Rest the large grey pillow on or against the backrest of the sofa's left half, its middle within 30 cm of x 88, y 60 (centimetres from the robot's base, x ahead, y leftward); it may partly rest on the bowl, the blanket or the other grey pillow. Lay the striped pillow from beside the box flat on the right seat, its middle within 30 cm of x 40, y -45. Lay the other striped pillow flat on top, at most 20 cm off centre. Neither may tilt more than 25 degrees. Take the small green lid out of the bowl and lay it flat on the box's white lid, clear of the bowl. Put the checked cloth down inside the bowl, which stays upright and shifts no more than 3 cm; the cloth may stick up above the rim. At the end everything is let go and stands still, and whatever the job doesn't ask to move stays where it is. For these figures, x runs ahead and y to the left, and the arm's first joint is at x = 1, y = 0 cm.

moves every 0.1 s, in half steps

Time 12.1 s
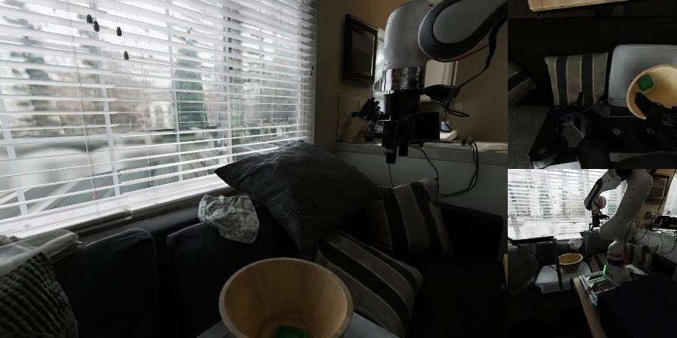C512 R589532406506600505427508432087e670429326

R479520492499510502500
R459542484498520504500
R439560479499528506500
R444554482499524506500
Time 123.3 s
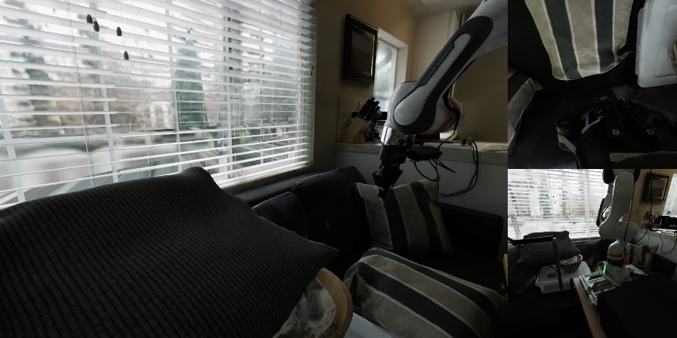C512 R601566444490599513414498448000e647428358

R503500513498504495500
R503500513498504495500
R503500513498504495500
R503502513
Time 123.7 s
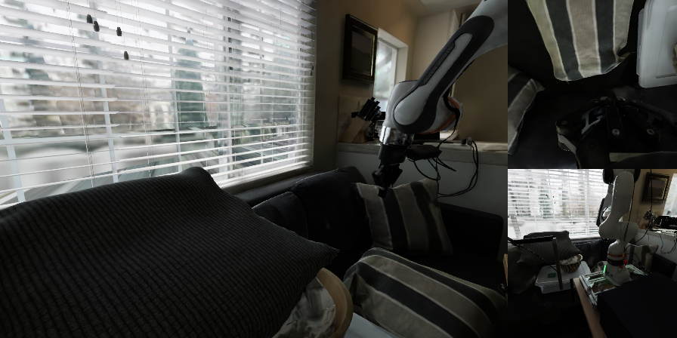C512 R601566444492599512414499450000e647428358

R502504510
R501506507
R498506504
R497504501
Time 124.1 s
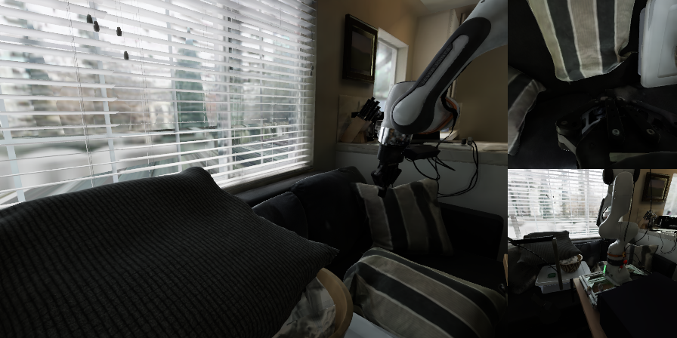C512 R602566445493599512413500450000e646428359

hold
hold
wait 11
R501498503e501500498
R502496510503502499500e499500502
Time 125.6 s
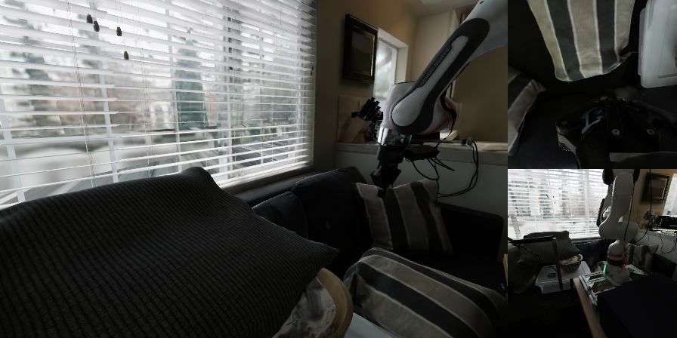C512 R601567445493599512413500450000e646428359

R504494524505506498500e498502508
R506492543508510497500e494504517
R508492560508514497500e491508527
R512496580511516496500e487512540
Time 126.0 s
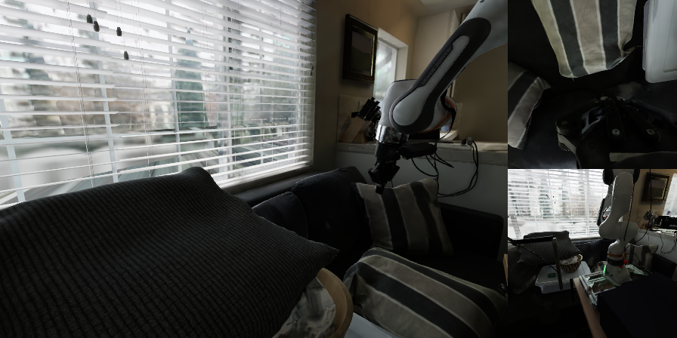C512 R602565449495599515412502453000e646428359

R515500597513520495500e482516554
R519504610514522494500e479520565
R521506624518526495500e479524574
R525508635520528496500e478528581
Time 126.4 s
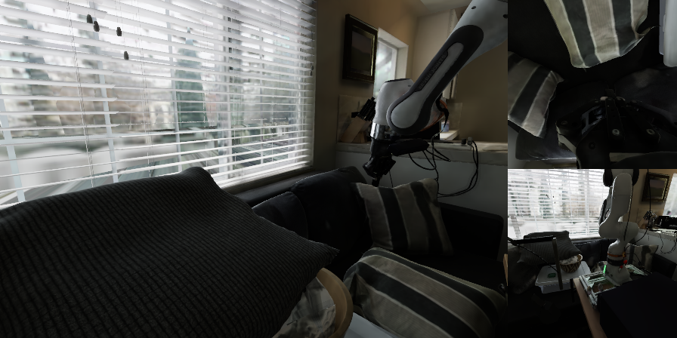C512 R605562464501597524407509465000e645430366

R528508643521528497500e480534586
R531510649523530498500e480538590
R538512655526530497500e483542594
R543514657528530498500e486548596
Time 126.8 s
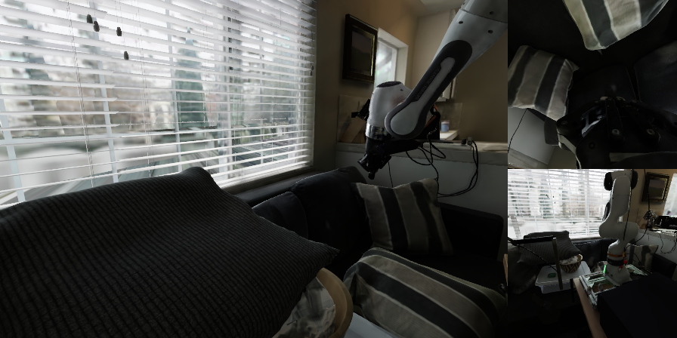C512 R611560484508593535403515482000e643433375

R547516659529530501500e490552598
R552520657530530503500e493556597
R557522655531528504500e497560597
R562526651531526504500e500564596
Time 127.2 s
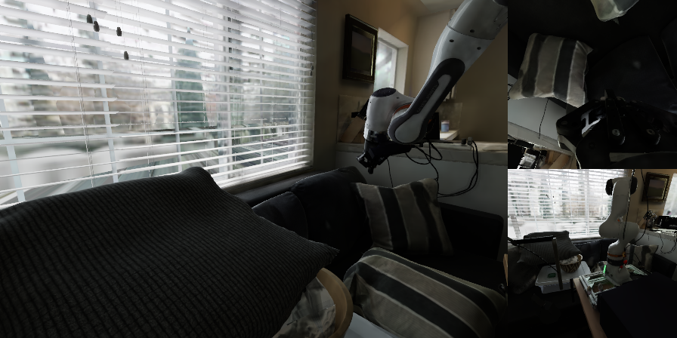C512 R620559505516586548402518500000e643439386

R566528646531524504500e503568593
R569532641530522506500e507572590
R571534633530520508500e510574588
R571538624530518508500e514576585
